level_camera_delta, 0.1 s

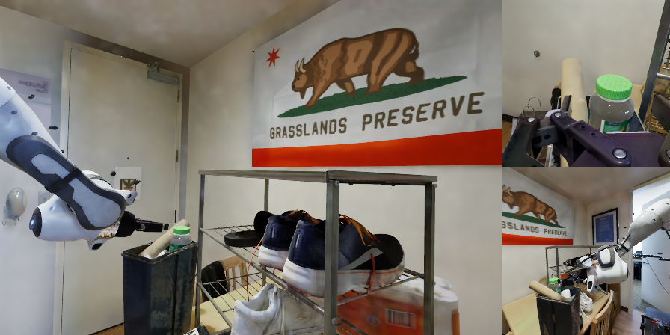R -313 192 844, 51 18 84, 86 -1 -51, 88. Camera 624, 0 -2 100, 100 -3 0

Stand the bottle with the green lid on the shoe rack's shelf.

R501501501500500500499
